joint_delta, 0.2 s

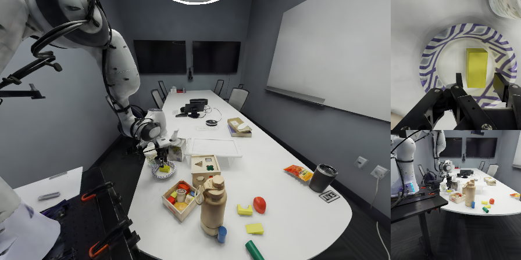R joints 15 40 1 -128 -3 169 74, 484 149 68, -1 1 -100, 83 56 -1, 47. Camera 221 -412 597, 62 64 -45, 72 -70 -1

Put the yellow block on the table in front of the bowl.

R504530495518498514502500
